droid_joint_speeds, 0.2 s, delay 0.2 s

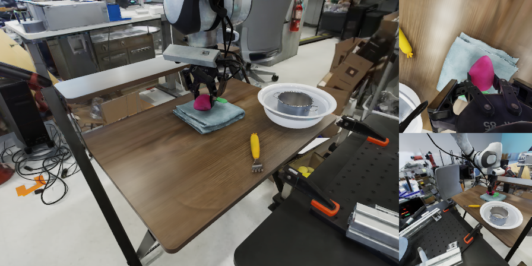R joints 23 51 -21 -91 23 138 58, 682 57 54, -1 0 -100, 92 39 -1, 45. Camera 207 465 381, 64 -51 -58, -64 -77 -2

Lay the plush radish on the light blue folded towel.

[-0.01, 0.00, 0.00, 0.01, -0.01, 0.00, 0.00, 0.94]
